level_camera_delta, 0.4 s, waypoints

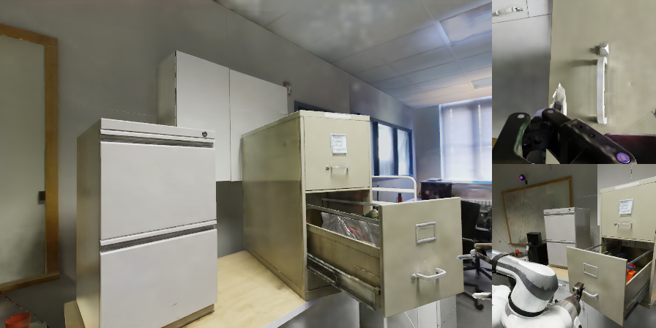R 572 295 639, -69 31 65, -12 -94 32, 88. Camera 536, 0 -2 100, 100 2 0

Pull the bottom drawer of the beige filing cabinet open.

done
